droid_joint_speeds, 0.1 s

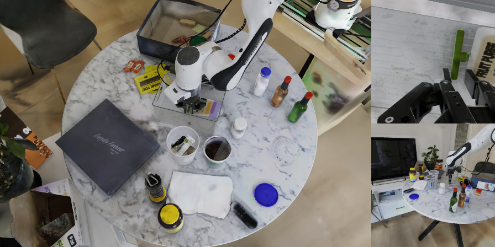R joints -10 67 2 -63 -2 132 -48, 742 -112 21, -1 0 -100, -63 78 1, 26. Camera 1135 309 1049, -30 -34 -89, -74 67 0

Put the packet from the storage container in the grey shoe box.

[0.00, -0.02, 0.00, -0.03, 0.00, 0.01, 0.00, 0.71]
